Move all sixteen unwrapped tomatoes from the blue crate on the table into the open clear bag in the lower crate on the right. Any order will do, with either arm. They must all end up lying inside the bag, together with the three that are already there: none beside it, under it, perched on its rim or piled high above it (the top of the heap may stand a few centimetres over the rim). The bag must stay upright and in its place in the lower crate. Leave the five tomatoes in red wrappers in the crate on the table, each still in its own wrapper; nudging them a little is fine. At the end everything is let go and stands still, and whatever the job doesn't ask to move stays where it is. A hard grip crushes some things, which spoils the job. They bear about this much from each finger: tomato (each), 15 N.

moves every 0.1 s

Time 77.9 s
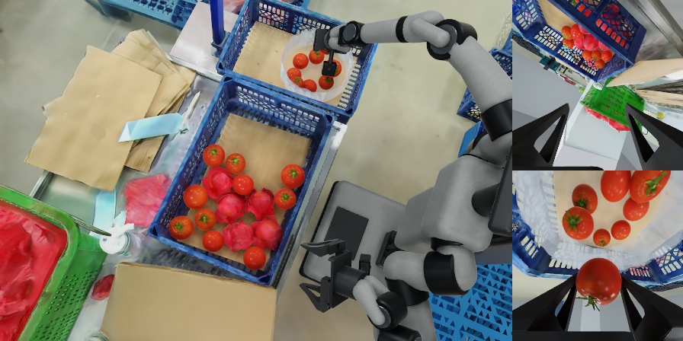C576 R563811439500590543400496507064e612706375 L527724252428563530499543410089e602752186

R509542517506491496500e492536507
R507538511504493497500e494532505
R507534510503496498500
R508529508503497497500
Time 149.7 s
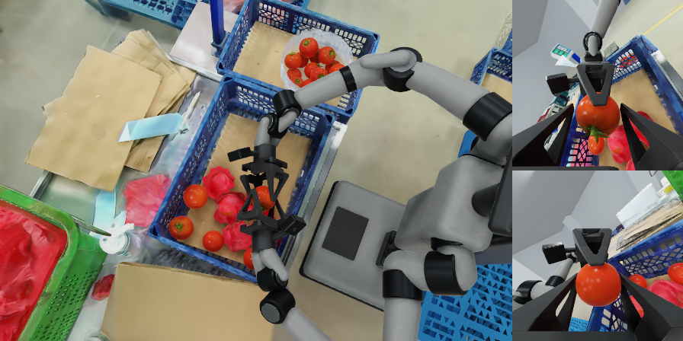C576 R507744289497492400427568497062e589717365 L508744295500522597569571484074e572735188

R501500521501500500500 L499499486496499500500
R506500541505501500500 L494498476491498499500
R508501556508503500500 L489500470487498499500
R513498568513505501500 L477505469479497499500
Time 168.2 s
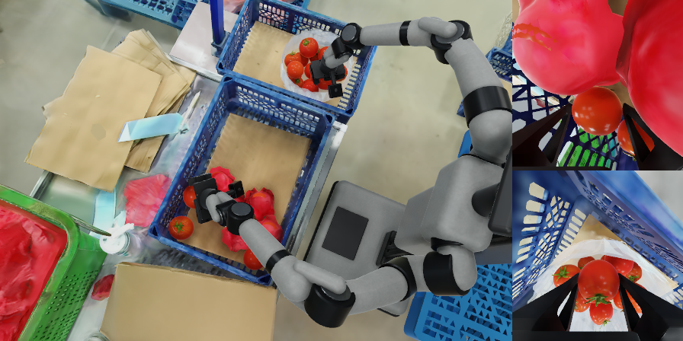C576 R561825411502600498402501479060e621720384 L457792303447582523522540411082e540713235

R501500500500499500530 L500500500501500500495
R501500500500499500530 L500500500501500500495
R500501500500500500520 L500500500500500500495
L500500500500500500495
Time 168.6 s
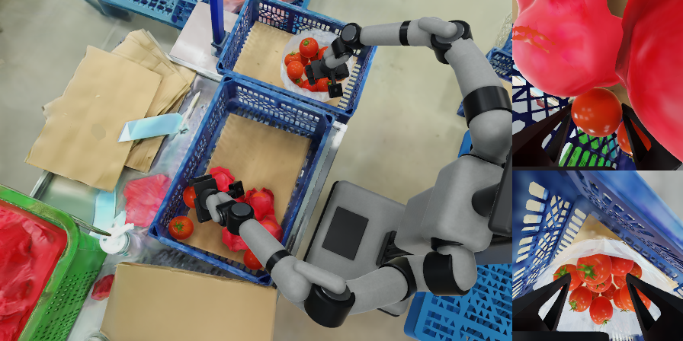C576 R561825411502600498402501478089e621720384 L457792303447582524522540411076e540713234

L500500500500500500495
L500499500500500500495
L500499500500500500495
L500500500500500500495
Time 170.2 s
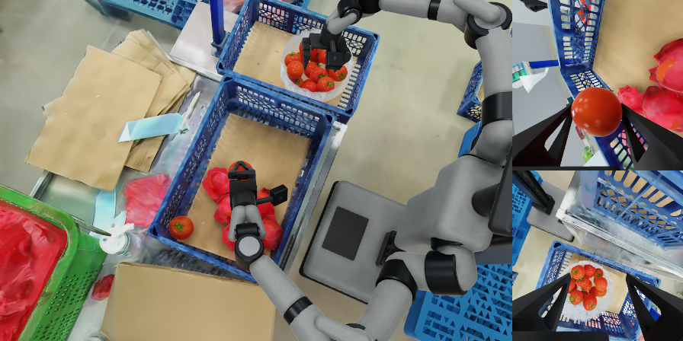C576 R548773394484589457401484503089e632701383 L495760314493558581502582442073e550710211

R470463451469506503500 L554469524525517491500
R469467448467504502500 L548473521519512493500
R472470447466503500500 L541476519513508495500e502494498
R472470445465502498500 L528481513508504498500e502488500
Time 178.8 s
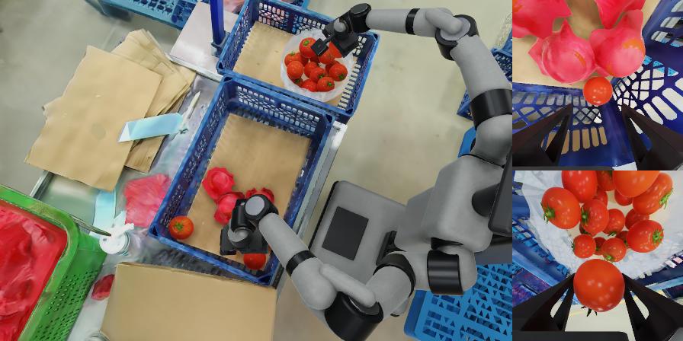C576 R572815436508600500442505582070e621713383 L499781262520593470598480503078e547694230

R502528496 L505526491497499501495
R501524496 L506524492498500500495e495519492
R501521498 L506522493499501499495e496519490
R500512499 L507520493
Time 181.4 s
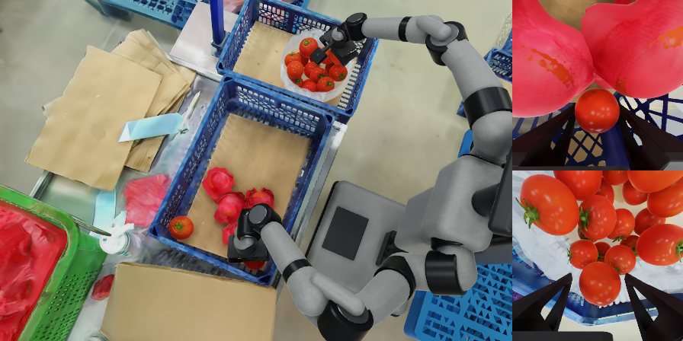C576 R572822434509600500441505581085e619718383 L502792258520593468598480503064e546701224

R496456501 L493465513514508504500
R498441502 L489455519524513506500
R495429500499502501500 L488457523531514507500
R492424496497503503500 L487463523533514508500
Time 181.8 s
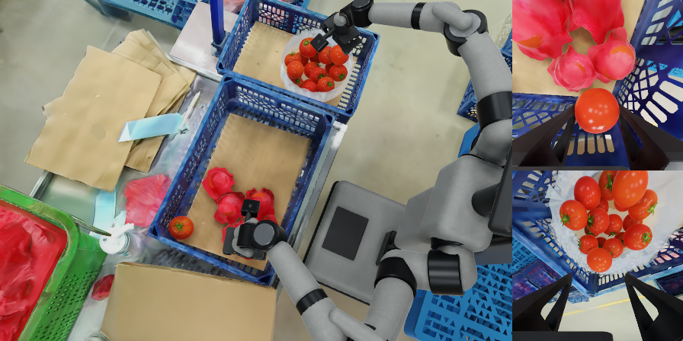C576 R570800433508600498442506581085e624705382 L498777266510600497598490481064e553701210

R488426487494503505500 L491471524534514509500
R485430480492504506500 L493474526535513509500
R478441466489504506500 L496476528535513509500
R471449455487503508500 L499478529535512510500
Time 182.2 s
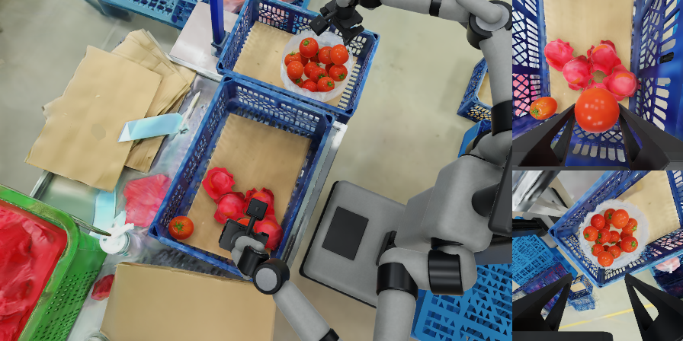C576 R563775423499599486446512583085e630694379 L495768276500591542592517464064e562716195

R465459446484501509500 L504481530534511510500
R464465442482501509500 L507481530535511509500
R465473440480500507500 L509478531534511511500
R463477437478498507500 L511477530533510511500
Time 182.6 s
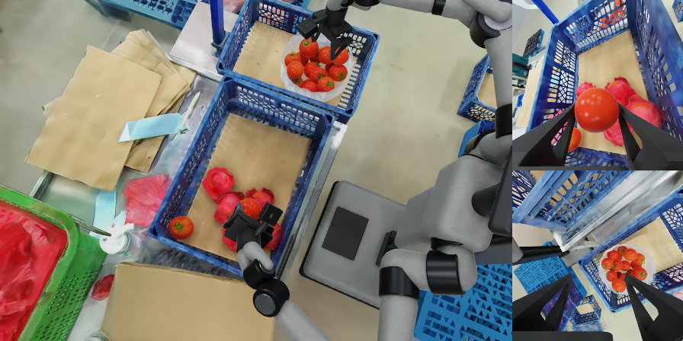C576 R548761401486591462445525579085e629691377 L499759290498561579580549465064e566727191

R462478435475497507500 L513477530529509510500
R464479435473496506500 L514476530525508509500
R467482435471495503500 L513480525516506506500
R466482435470494502500 L509485518508503503500
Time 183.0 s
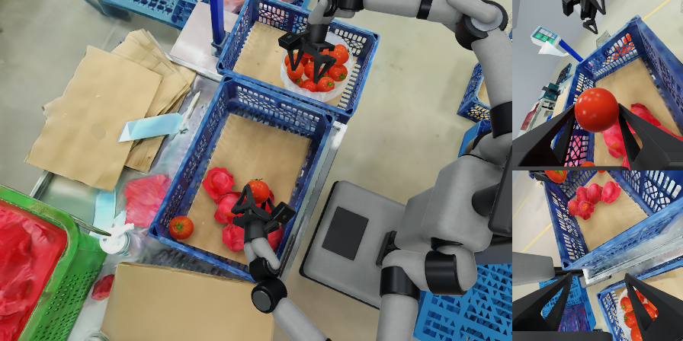C576 R533751375482569430437547562085e622694378 L503752299500535594571566475064e565727192

R465482436469494502500 L505491509504501501500
R466484435469493501500 L503495505
R466489434470493499500 L503496503
R465491432471494498500 L502496503
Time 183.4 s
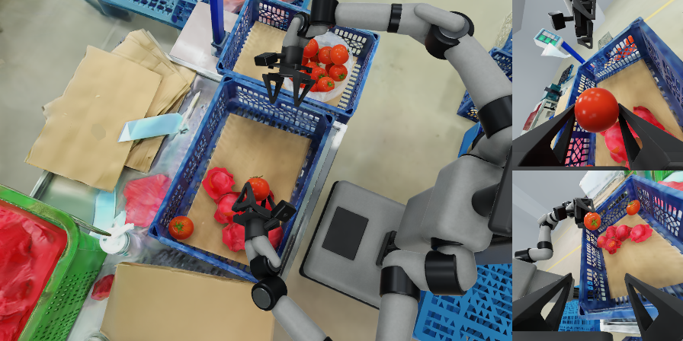C576 R519744351487535407432565534085e608703376 L503751300500534594571567476064e564726192

R466497430474494498500 L502495502
R468502430476494498500 L502495502
R474510435482496497500e468536486 L501496501
R480514438487497497500e475534487 L501497501e498494501
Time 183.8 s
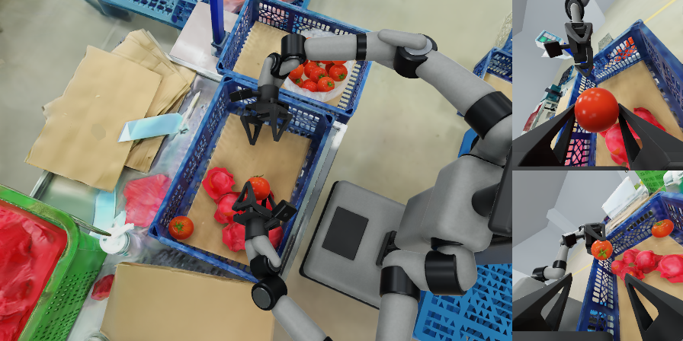C576 R506745325493508401432573511085e595714371 L503750301500532595571567477064e564726192

R490514453493498498500 Le498494501
R497512467497499499500
R500505483 L499497500
R500502495
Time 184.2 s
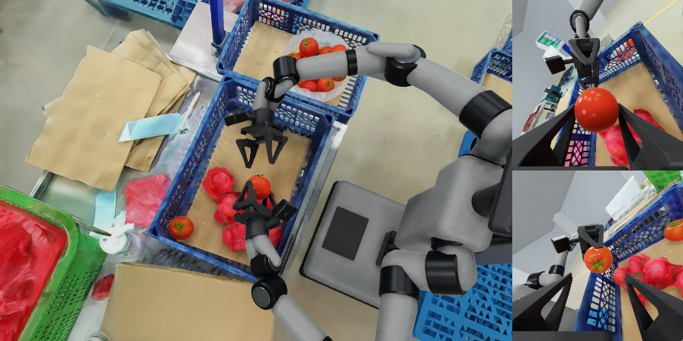C576 R505749314494503400433574507085e591720369 L504750301501532595571567477064e564725192

hold
hold
hold
hold
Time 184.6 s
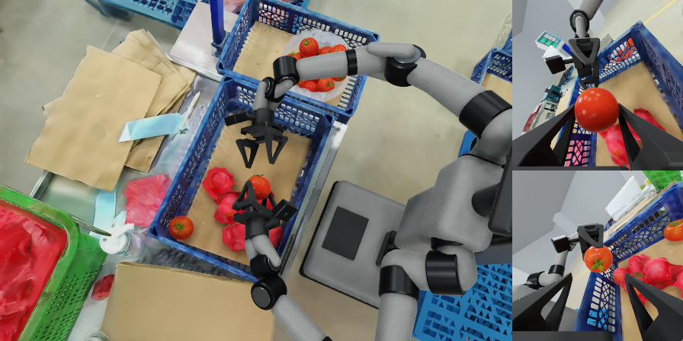C576 R505749314494503400433574507085e591720369 L504750301501532595571567477064e564725192

hold
hold
R500500491499499500495
R499501482500499500495
R497502469500500500495
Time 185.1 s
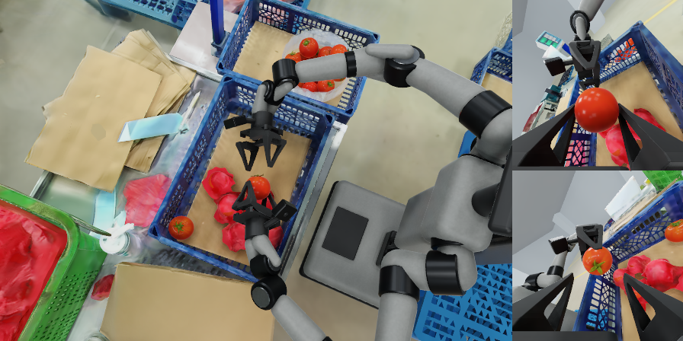C576 R504749311493504400433574507080e590721368 L504750301501532595571567477064e564725192

R497501459499499500495
R499500464499499500495
R500501473500499500495
R499500487500500500495
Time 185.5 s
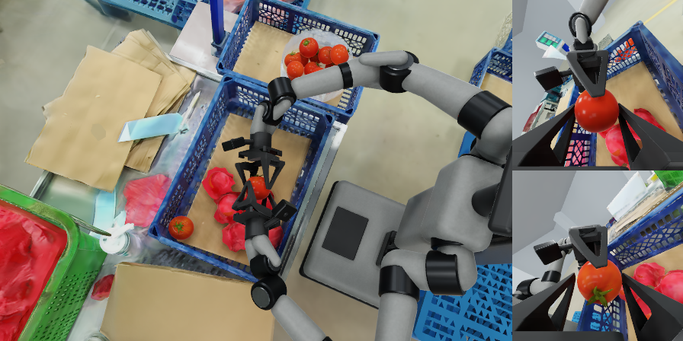C576 R504749298495503400433574505073e588723366 L504750301501532595571567477064e564725192

R499500496500500500495
R500501500500500500495
R500501500500501500495
R500500500500501500495
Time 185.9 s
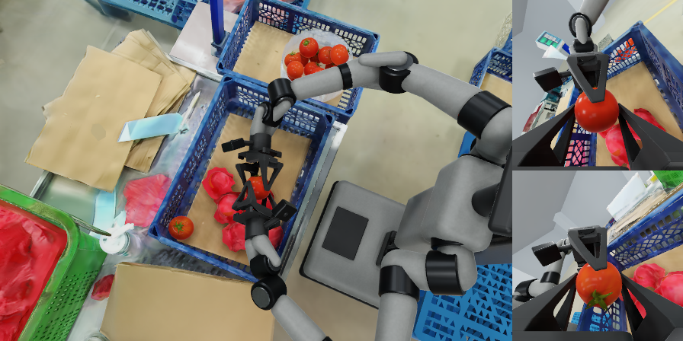C576 R503749297495503400433574506065e588723366 L504750301501532595571567477064e564725192

R500501500500500499495
R500500501500500500495
R500499500500500500495
R500500500500500500495
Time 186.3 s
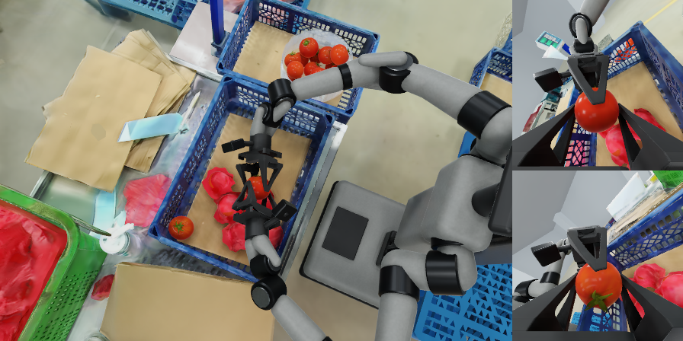C576 R503749297494503400433574506063e588723366 L504750301501532595571567477064e564725192

R500500500500500500508
hold
L500500500500500500515
L500500500500500500515
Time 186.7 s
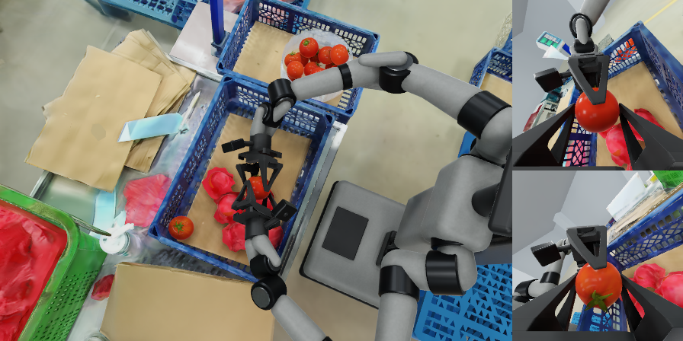C576 R503749297494503400433574506063e588723366 L504750301501532595571567477072e564725192

L501501500499500500510
hold
hold
hold
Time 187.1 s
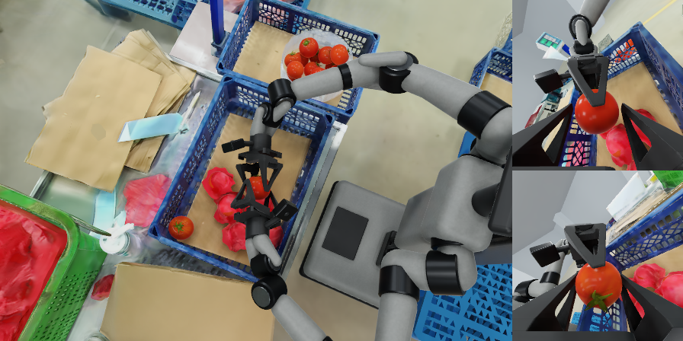C576 R503749297494503400433574506063e588723366 L504749301501532595570567477077e564725192

hold
R501496510 L500495493
R502492520 L500490487
R506488540504500501500 L498479473500499501500
R508484555508500503500 L498469463500498502500
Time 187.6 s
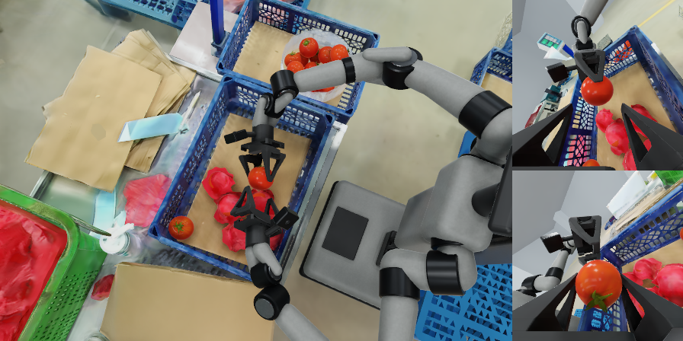C576 R506748306496506400433574507063e591720368 L504745294501533594570567476077e569731189

R514484567514500505500 L497464459501499501500
R521490571518500506500 L498467461501501499500
R525496572523500506500 L498476473
R528499570525499507500 L497481482
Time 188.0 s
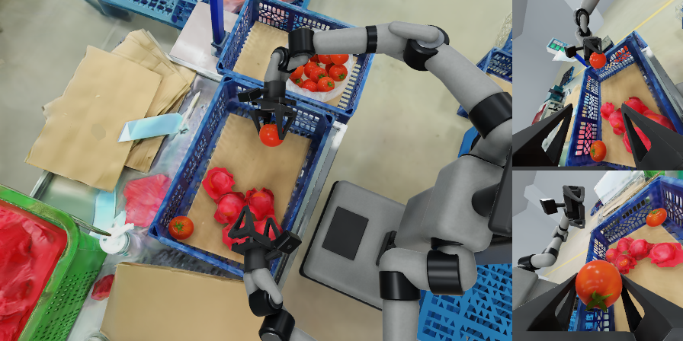C576 R514747334495532405428564526063e601708374 L504734282502533594569568475077e575739187

R527499568527498507500 L500493492
R526500568529498507500 L500497496
R525504569531498506500 L499498498
R525506569531497505500 L499498498
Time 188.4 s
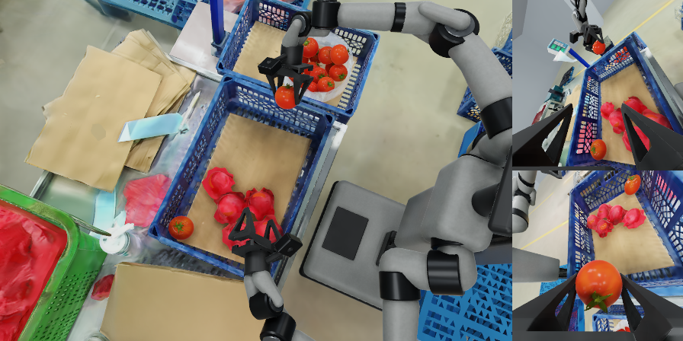C576 R524750362493567426422542546063e612698377 L504733281502533594569568475077e576740187

R524511568530497503500 L499498498
R525515566530497502500
R525521564529496501500
R525523564528495501500
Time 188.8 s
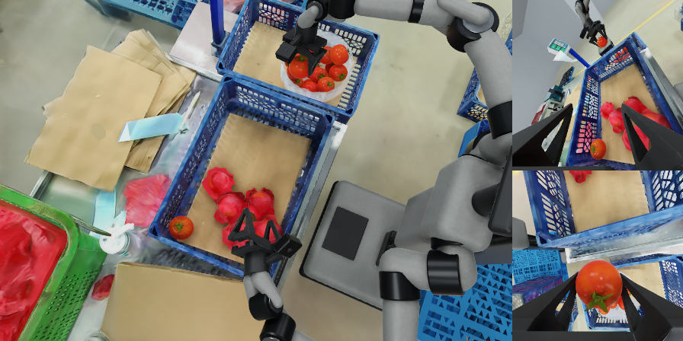C576 R534758388495591460418520554063e620694377 L504733281502533594569567475077e576740187

R525526562526495500500
R525529561524494499500
R524535558522494498500
R523540555520494498500
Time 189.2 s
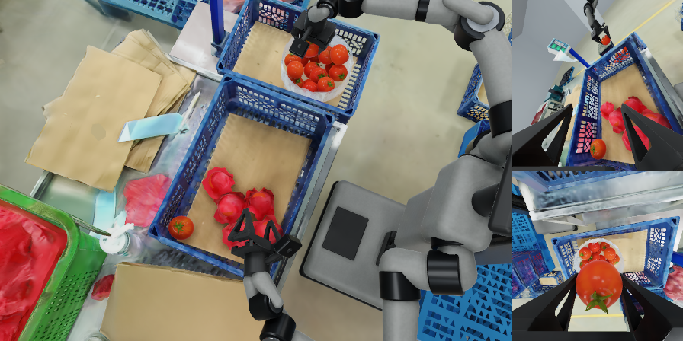C576 R543770411499600492413503550063e623695378 L504733280502533594570567475077e576740187

R523551550517494497500
R521555545514494497500
R514562533511494497500
R510568524509494498500
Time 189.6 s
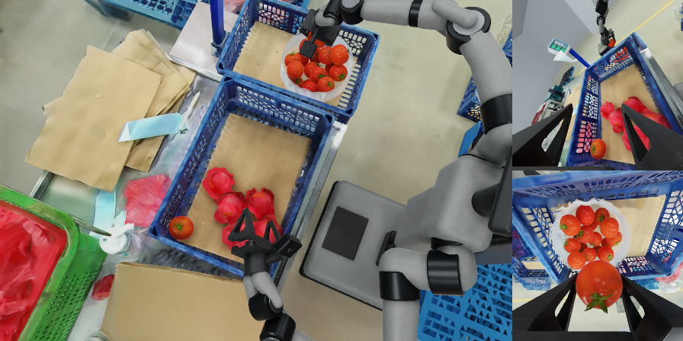C576 R551792430502599513410496544063e621704381 L504733280502533594569567475077e576740187

R503568512505495498500
R502564508502497498500
R500546506
R497532503
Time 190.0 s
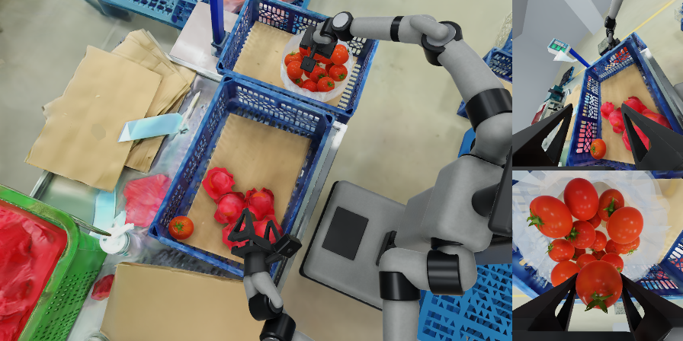C576 R553815434505599516409498541063e614717381 L504733280502533594569567475077e576740187

R495513501
R496503500
R497498500
R497498501
R497498501
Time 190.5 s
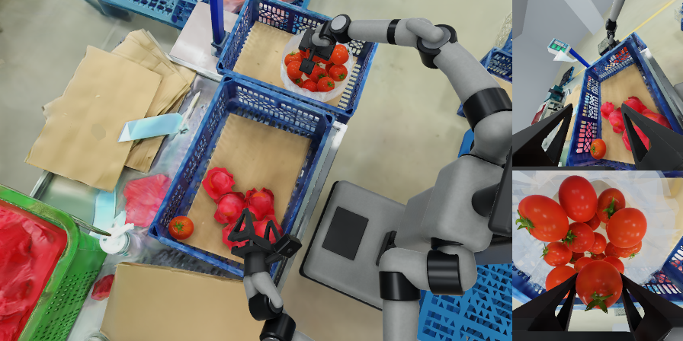C576 R553818434504599516409498541063e612719381 L504733280502533594569567475077e576740187

R497498500
R498498500
R498498501
R499499501
hold
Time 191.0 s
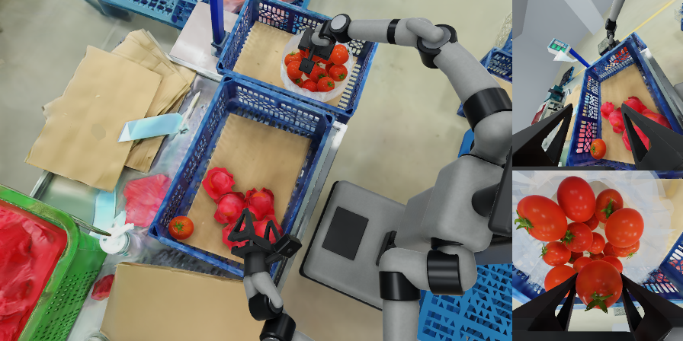C576 R552817434504599516409497541063e612719381 L504733280502533594569567475077e576740187

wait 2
L499500499e500501500
L494499496500499501500e499501500
L488499492500497503500e498501501
L482499487500496504500e497502501
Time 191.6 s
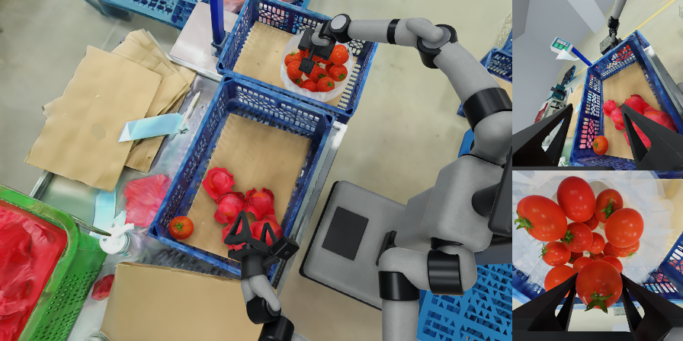C576 R552817434504599516409497541063e612719381 L501731278499533595569569477077e575741187

L477498483499496505500e495503503
L474497481499496507500e493504504
L473494481498496509500e491504505
L471496482498496509500e489504507
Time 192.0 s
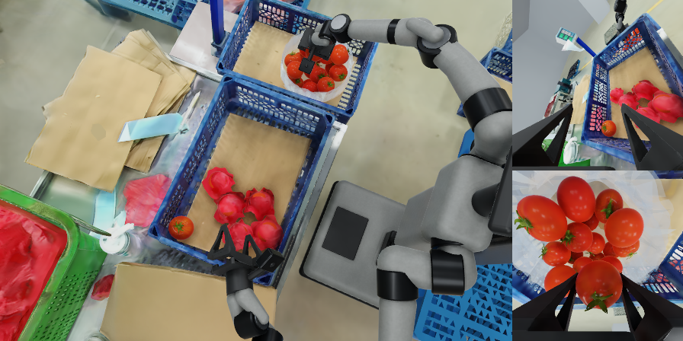C576 R552817434504599516409497541063e612719381 L490731271490534593565574480077e572742189

L471499484497497509500e486504509
L471502488496498508500e484503511
L472503495495499508500e481501513
L474505503494501508500e478499516
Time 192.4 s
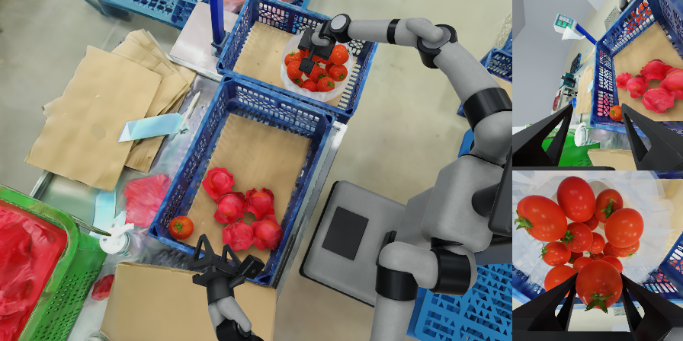C576 R552817434504599516409497541063e612719381 L478734266483539590558578477077e565743193

L477508512492503507500e476496519
L481510521490506507500e474493522
L486511530488508507500e473489525
L490511538485510508500e472484528
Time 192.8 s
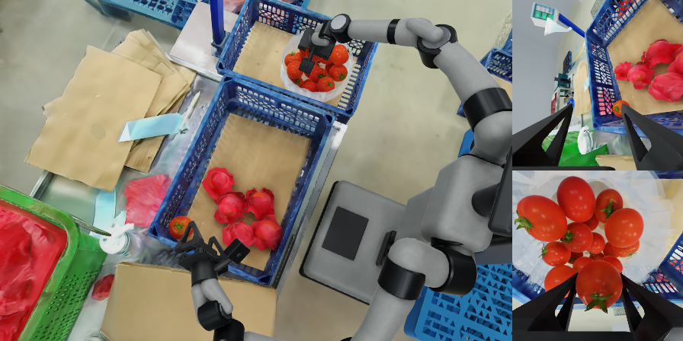C576 R552817434504599516409497541063e612719381 L470741274487552584551577461077e555740202

L495513544482513509500e472480530
L500512547480515509500e474475533
L504511546478516510500e477471534
L508509543475516512500e480467534
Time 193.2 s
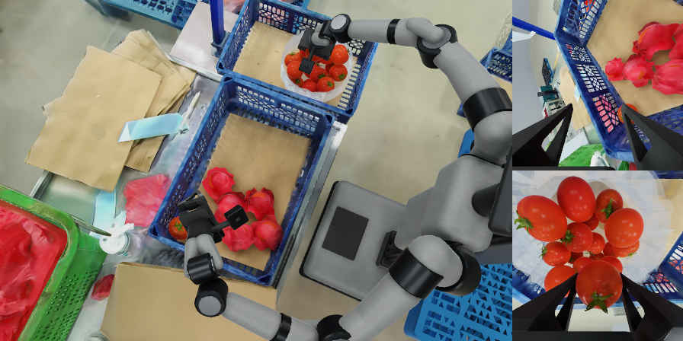C576 R552817434504599516409497541063e612719381 L470750291495574567532565431077e546730215

L509508537472517514500e484464534
L509507529471517515500e488462535
L506504520470516516500e493460534
L502499511469514517500e497460532
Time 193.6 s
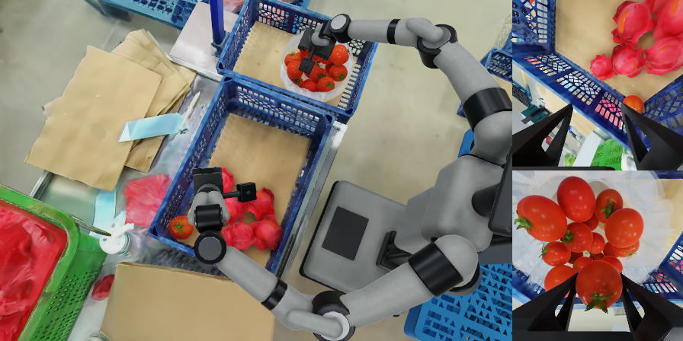C576 R552817434504599516409497541063e612719381 L473755301489594533505533406077e542716228

L498493502468513518500e501461531
L495488496469511518500e504463529
L492484490471509517500e507466526
L490480487473508516500e508470523
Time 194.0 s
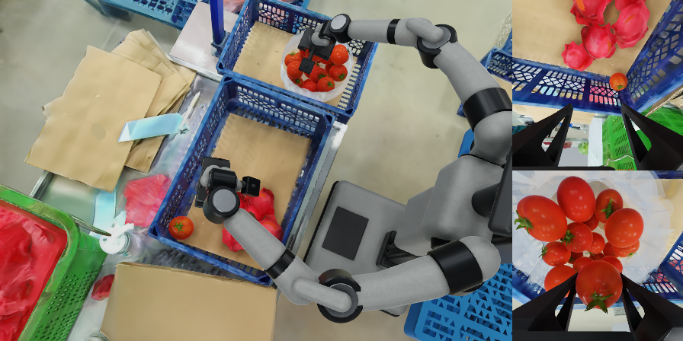C576 R552817434504599516409497541063e612719381 L471751298469595495489491401077e543702238

L490477485475506515500e509473520
L491477486479505513500e509477516
L492479488483504511500e508482512
L493483489487502509500e506487509
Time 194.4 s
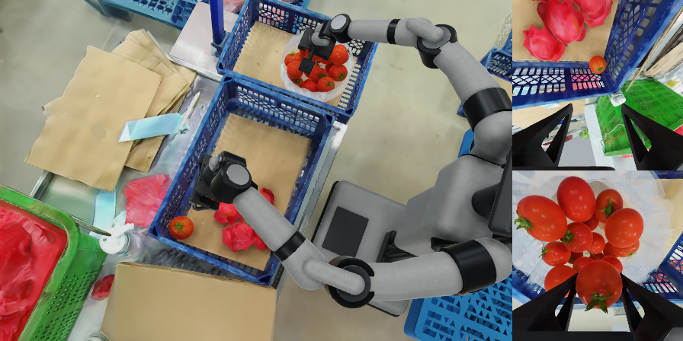C576 R552817434504599516409497541063e612719381 L467743293453584474488465407077e546694244

L497490493491502505500e504493505
L499497496495501502500e501497503
L499501497
L499501497
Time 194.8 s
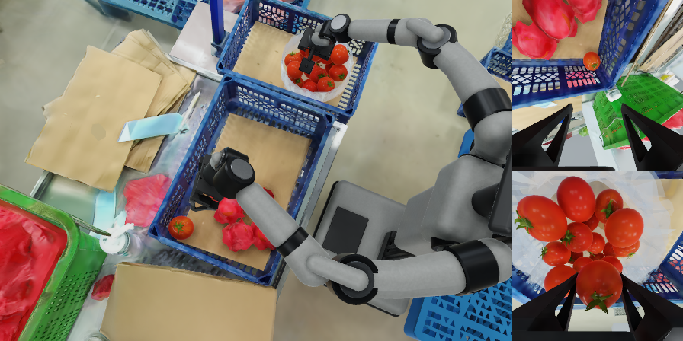C576 R552817434504599516409497541063e612719381 L467741293451582470489460409077e547692246

L500501497
L500501498
L500501498
hold
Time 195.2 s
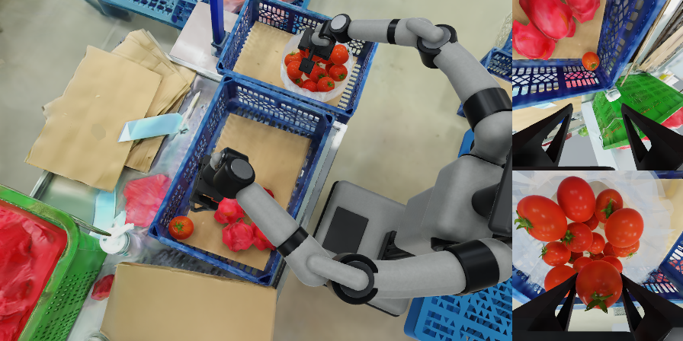C576 R552817434504599516409497541063e612719381 L467741292450581469489459409077e547692246

hold
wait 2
L505493504500500500507
L510485507500500500507
L513487519501502499500
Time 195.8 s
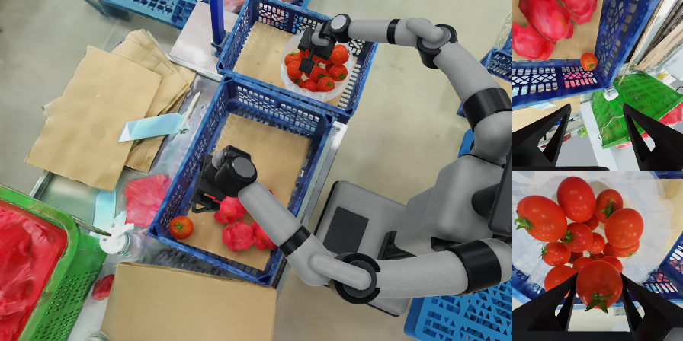C576 R552817434504599516409497541063e612719381 L468738292450580468489457410083e548691247

L514493528501503499500e510486520
L508513527500504498500e506494523
L500522522500505499500
L488538504500506499500
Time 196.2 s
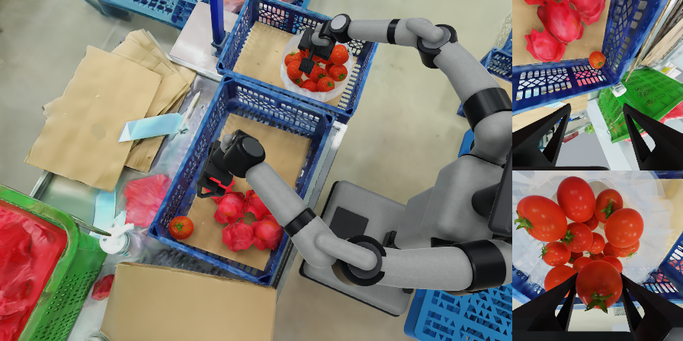C576 R552817434504599516409497541063e612719381 L470742301448579469483454413083e549690253

L481556489499506497500
L477566477500501496500
L477565472501497497500
L480559473502494498500
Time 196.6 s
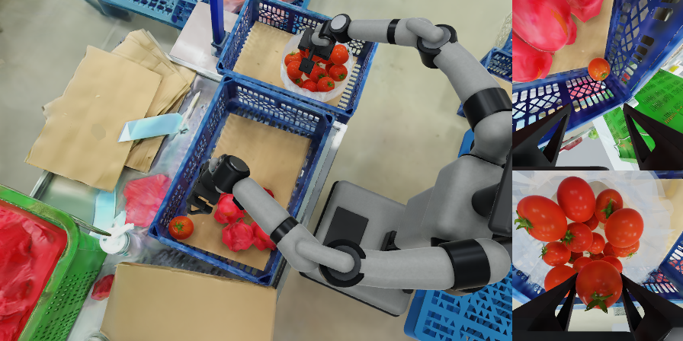C576 R552817434504599516409497541063e612719381 L461764292449579467480452415083e544701252

L484555475503492499500
L488542485503494499500
L491531493503497499500
L495516499503498499500
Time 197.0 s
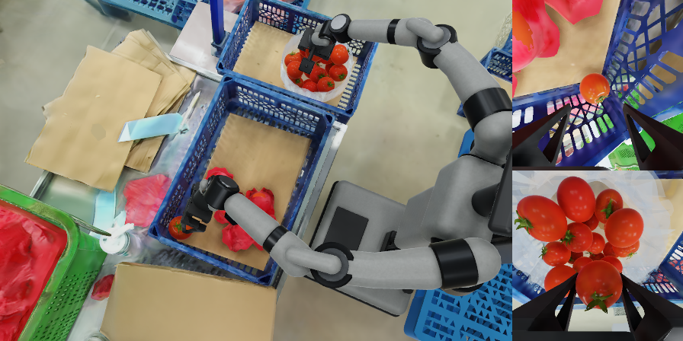C576 R552817434504599516409497541063e612719381 L456778283451579463487452413083e541709252

L500507507504500499500
L500503507503500500500
L500502504
L500502503
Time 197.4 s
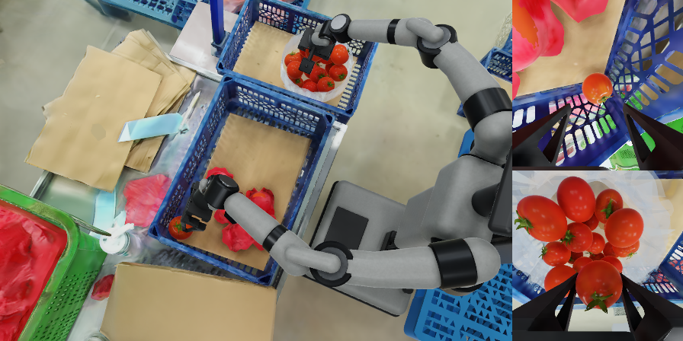C576 R552817434504599516409497541063e612719381 L456779284451580464487453413083e541709252

L500503503
L500503502
L501502502
L501501502
